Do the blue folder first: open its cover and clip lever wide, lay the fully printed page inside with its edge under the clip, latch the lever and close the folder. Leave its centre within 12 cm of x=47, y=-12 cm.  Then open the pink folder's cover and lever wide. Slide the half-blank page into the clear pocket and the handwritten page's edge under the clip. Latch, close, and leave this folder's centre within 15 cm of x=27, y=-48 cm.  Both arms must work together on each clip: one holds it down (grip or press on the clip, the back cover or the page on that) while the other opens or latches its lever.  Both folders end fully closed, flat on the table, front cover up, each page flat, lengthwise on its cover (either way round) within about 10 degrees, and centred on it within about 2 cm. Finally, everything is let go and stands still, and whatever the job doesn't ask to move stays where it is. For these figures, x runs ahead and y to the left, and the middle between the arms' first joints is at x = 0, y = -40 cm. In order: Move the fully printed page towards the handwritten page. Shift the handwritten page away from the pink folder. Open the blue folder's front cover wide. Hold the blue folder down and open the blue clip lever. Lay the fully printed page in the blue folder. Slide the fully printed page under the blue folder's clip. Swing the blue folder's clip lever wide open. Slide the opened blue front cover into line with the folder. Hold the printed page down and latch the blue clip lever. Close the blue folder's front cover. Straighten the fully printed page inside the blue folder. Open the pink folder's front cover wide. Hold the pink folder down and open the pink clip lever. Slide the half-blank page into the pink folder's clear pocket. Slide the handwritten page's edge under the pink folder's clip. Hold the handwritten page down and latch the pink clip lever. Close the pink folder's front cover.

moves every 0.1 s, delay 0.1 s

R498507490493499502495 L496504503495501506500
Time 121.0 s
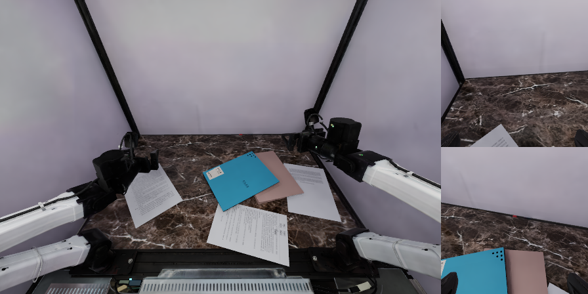C541 R573597385465529589594511533097 L424607376505516599600504495096

R497513479486498505495 L491509507490501512500
R495518470480497507493 L487512510486502517492
R493515464478497510495 L487508512485503520492
R490513462477496511492 L489504512485505520491
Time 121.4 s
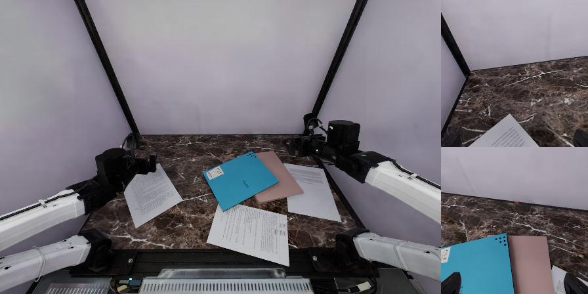C541 R574603380464540584593518531089 L420612378501527596599514495092

R489511462476496511495 L489504511485505521495
R489513460475497510492 L489506511483506520492
R490514459475498509495 L488507511482507519495
R490516457474499507492 L487508511481508518493
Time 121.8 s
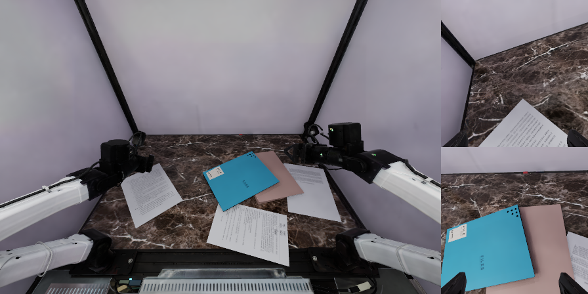C541 R572609370459555572591532527080 L417617382498544590594531487082

R491516456474500505495 L486507511481508517495
R491515456474501504492 L487508511480509516492
R492516456473502503494 L487508510480509516494
R494517455473504502491 L487508510479510514492
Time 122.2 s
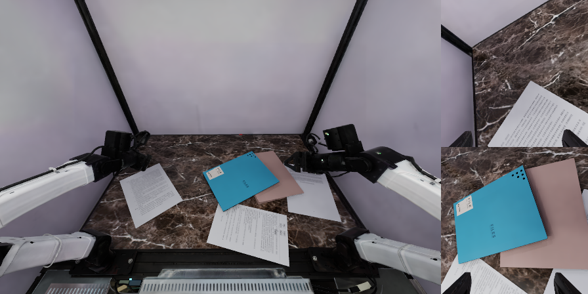C541 R569616358457570556590540518071 L412623385494561579587542474074

R495518455473505500494 L486508510478510512495
R495520455474506497491 L485509510477510511492
R496522455474508494494 L485510509477510510494
R498521456475509491491 L485511507477511508491
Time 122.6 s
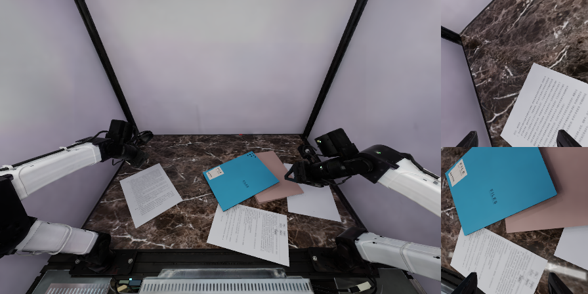C541 R566622345458583537590543506060 L407627389490576564579544459064

R500521457476511490494 L485511507476512507494
R502520458478513487491 L484511507475512505491
R503520458480514486494 L484511507475512503494
R505513470486512488500 L490507502481509501500
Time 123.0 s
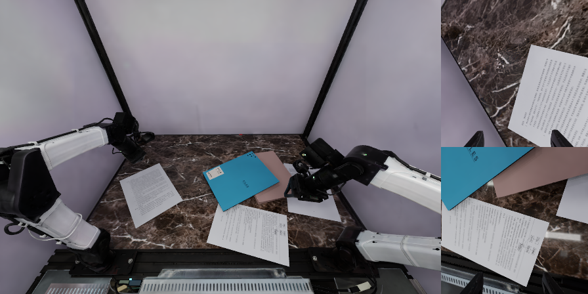C541 R564629331468593518594534493050 L402633393489589545572538442054

R506514471488513486494 L490508500481509500494
R507515471489513485494 L490507499481509499494
R506514474491510486500 L491503502484508499500
R507514475491510486493 L490505502485507498494
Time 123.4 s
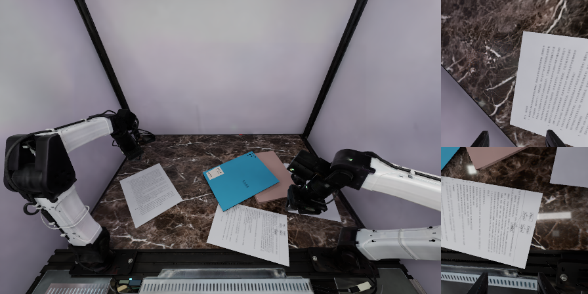C541 R562634321480598508596521483043 L399637395491595529567527431047

R509513479493511486493 L492505497485507497494
R509513478493509486500 L493503499486506496500
R509512479493508487500 L493502500488505496500
R511509485495507489500 L495501497490504496500
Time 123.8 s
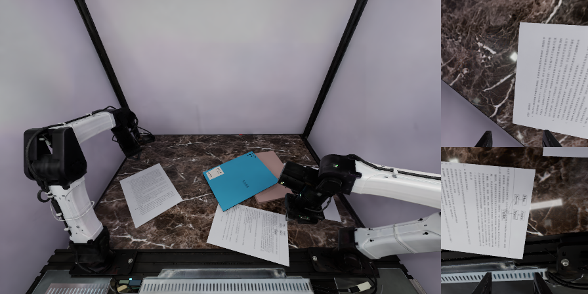C541 R561637315489599501597511477036 L396640397494598517564517425042

R512506490497506491500 L496500496490504496495
R512504493498504492500 L496500497490504496495
R512503495498503493500 L495500499490504496500
R512503495498502493500 L494502499489504496500
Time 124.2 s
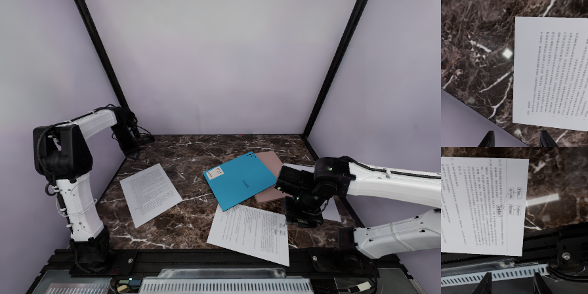C541 R561639313492600500596507472036 L394642398496600509562509422038

R511502496499501494500 L494502497489504495500
R511502496499501494500 L495501497490504496500
R510502496499500495500 L497499494492503496500
R508502498499500496500 L499497493494502497500
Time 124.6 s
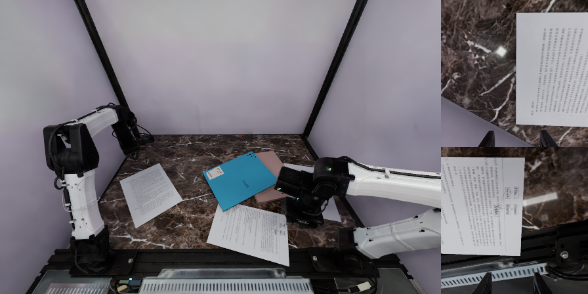C541 R562639312494600499595505471036 L392644400499600502560502420038

R505501499 L501495493496501497500
R502500500 L500494495497501498500
L500495496498500498500
L500495496
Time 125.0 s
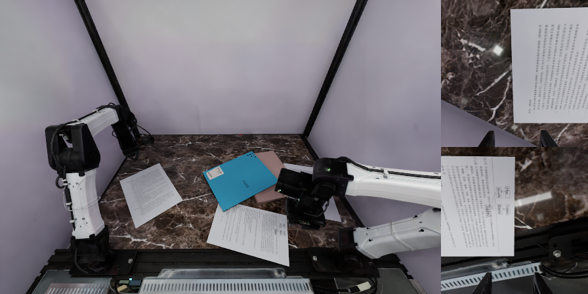C541 R564639312498600498596501471036 L392644399499600499559500419038

L500497497
L500498497
hold
hold
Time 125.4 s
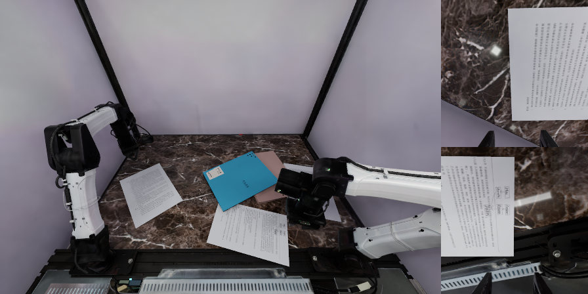C541 R564639312498600498596501471036 L392643398501600498559498419038

hold
hold
hold
R498514502 L499515502
R498529504 L498529504
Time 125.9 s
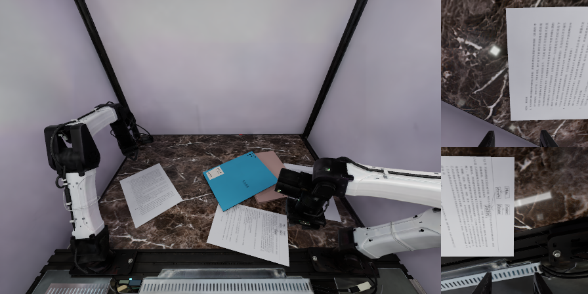C541 R564639312498600498596501471036 L393643398501600498559497419038

R499536504 L497536503
R496538506 L497543503
R491533509502499503500 L497540505
R490530509502499504500 L497535507
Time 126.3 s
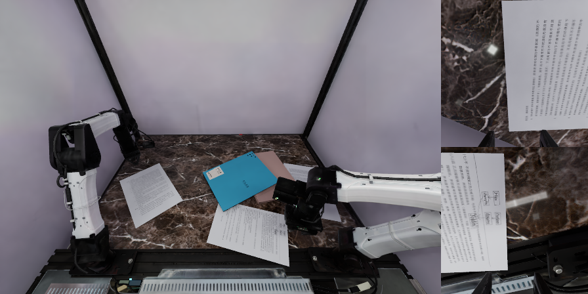C541 R566649311502600496596497471036 L392652397501600495559495420038

R491527509502499504500 L497530506
R492518508502499504500 L498521505
R493514506502499504500 L499519503
R494512505502499503500 L499517501
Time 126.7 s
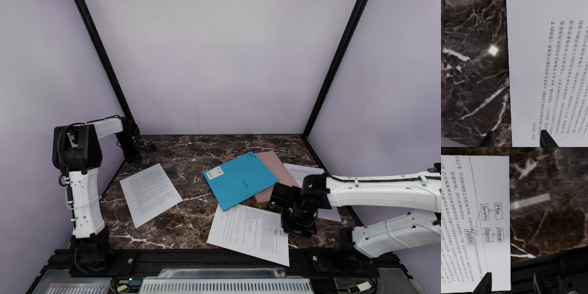C541 R565657312501600497596498471036 L392659398501600496559496420037

R496513503 L500518499
R497513503 L500519498
R497512503 L500518498
R498511503 L500517498
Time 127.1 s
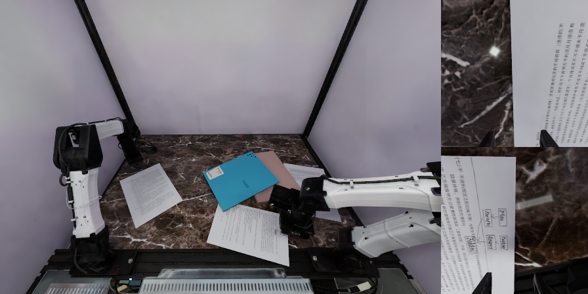C541 R564660313499600497596500471036 L391662399501600497559497420037

R498511503 L500516498
R499509502 L500514498
R499506502 L500512497
R499504502 L500510496
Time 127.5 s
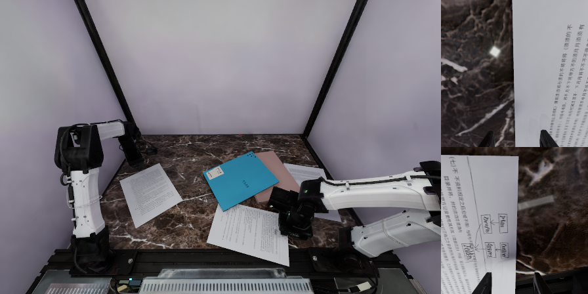C541 R564663313499600498596500471036 L391665400501600498559497420037

R499503502 L500508496
R500503502 L500507496
R500502502 L500507496
R501502501 L500506497
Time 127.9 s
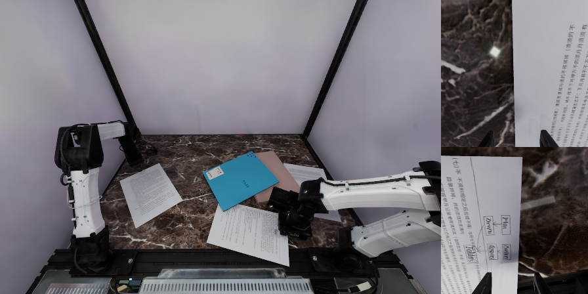C541 R563663313498600498596501471036 L391666399501600497559497420037

L500503499
hold
hold
hold
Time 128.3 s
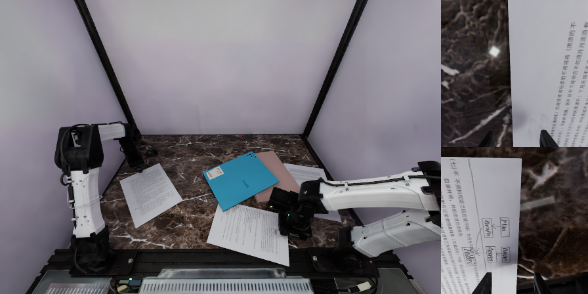C541 R564664313498600498596501472036 L391667399501600497559497420037

hold
L500502499
L500505499
L500507499
L500508500
L500509501
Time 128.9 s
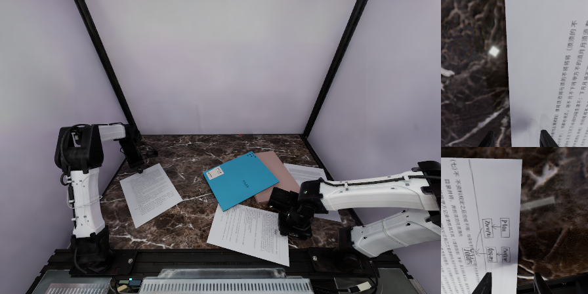C541 R564664313498600498596501472036 L391668398501600497559497420037

L500509501
L500509501
L500509501
L500508501
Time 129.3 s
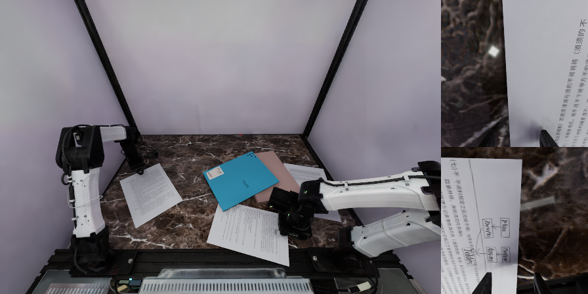C541 R564664313498600498596501472036 L391671398501600497559497420037

L500509501
L500500500
hold
L500499500
L500498500
L500497500
L500496500
L500495500
L500495500
R500502500 L500496500
R500505500 L500496501
R500507500 L500496501
R499509500 L500496501
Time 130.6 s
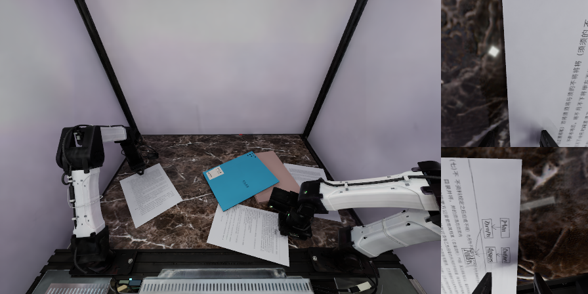C541 R564664313498600498596501472036 L391671398501600497559497420037

R499510501 L500496501
R498510501 L500496501
R498510501 L500496501
R498510501 L500496501
